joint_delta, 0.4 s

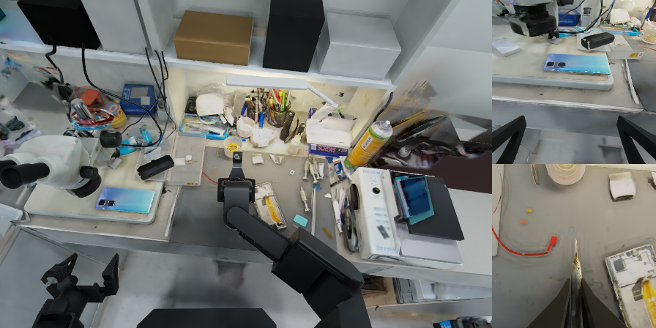R joints -38 18 58 -92 -29 -56 75, 607 -104 59, 49 -1 -87, -1 -100 0, 11. L joints -32 -6 7 126 10 -2 -27, 394 243 84, 93 -2 -37, -1 -100 2, 99. Torso joints 60. Base. Camera 270 -92 754, 52 -5 -85, 0 -100 6

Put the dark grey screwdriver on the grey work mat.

R497468558479516448514495 B500500500
